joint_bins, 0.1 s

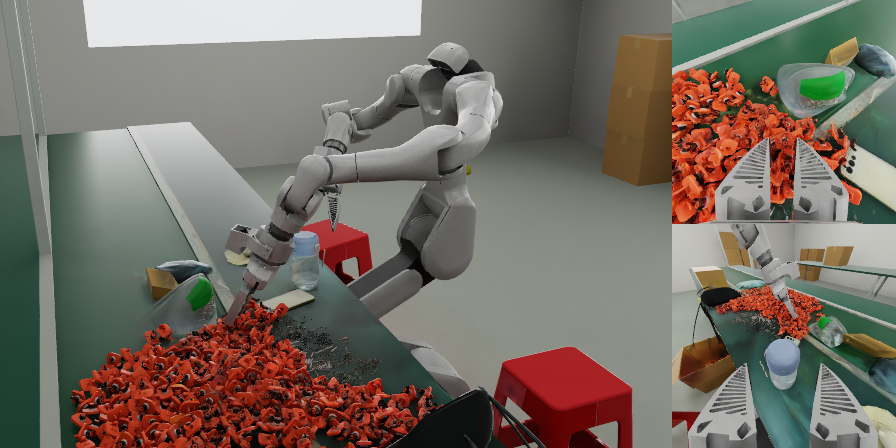R joints -77 -59 -16 -152 83 -60 -23, 401 18 159, 49 62 -61, 79 -62 0, 119. L joints 10 56 82 -79 -63 53 -22, 670 276 61, 39 -26 -88, -57 -82 -1, 45. Camera 958 1749 825, -32 -88 -34, -94 34 0

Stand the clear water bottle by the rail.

128 128 128 128 128 128 128 255 125 132 127 122 126 133 128 98
